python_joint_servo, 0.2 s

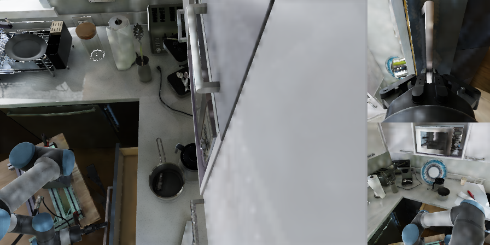R joints -281 -45 139 -131 -33 -51, 293 -287 -74, 91 26 -33, -34 1 -94, 15. Camera 686 -410 1238, 3 45 -89, 100 -7 0
arm.servo_j([-4.900, -0.790, 2.428, -2.290, -0.569, -0.898])
arm.gripper.move(0.015)

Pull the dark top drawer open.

arm.servo_j([-4.923, -0.796, 2.429, -2.271, -0.594, -0.919])
arm.gripper.move(0.000)
